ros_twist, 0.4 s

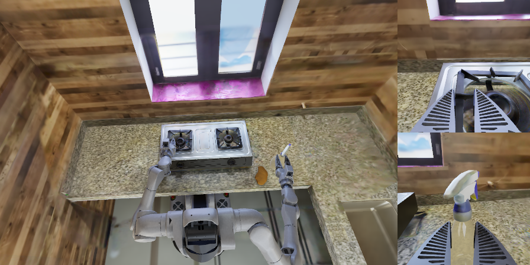R 455 -579 138, 95 -20 -26, -21 -98 0, 49. L 636 192 152, 86 -1 -50, -1 -100 -1, 39. Camera -154 -4 1446, 54 -1 -84, -5 -100 -2

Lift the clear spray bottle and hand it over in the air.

right_twist: {linear: {x: -0.001, y: -0.005, z: 0.002}, angular: {x: 0.01, y: -0.01, z: -0.02}}
right_gripper: {position: 0.007}
left_twist: {linear: {x: 0.000, y: -0.001, z: 0.000}, angular: {x: 0.00, y: 0.00, z: 0.00}}
left_gripper: {position: 0.000}
